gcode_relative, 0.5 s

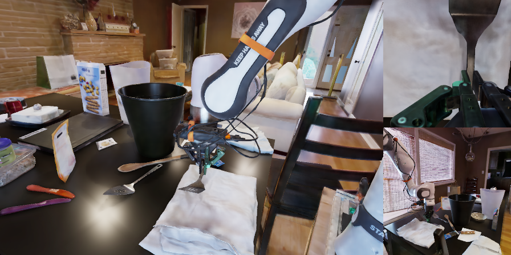R 438 36 92, -5 2 -100, 94 35 -4, 11. Camera 157 500 479, 53 -74 -41, -80 -60 4

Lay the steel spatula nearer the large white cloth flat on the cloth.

G91 G1 X-51.3 Y-16.4 Z-16.6 A-0.9 B0.1 C-0.6 S0.1
